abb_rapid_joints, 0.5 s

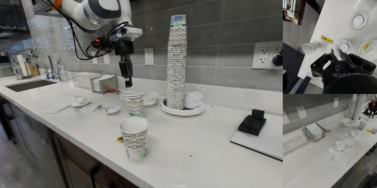R joints -17 8 1 -110 -12 114 48, 540 -202 189, -11 -14 -98, 85 50 -17, 28. Camera 126 -581 332, 75 58 -32, 59 -81 -7
MoveAbsJ [-17.1,8.1,0.5,-109.7,-12.1,114.0,48.3], vmax, fine, tool0;
g_MoveTo 27.9;

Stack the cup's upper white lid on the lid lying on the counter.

MoveAbsJ [-16.9,9.6,0.5,-106.7,-13.4,111.5,50.4], vmax, fine, tool0;
g_MoveTo 27.7;
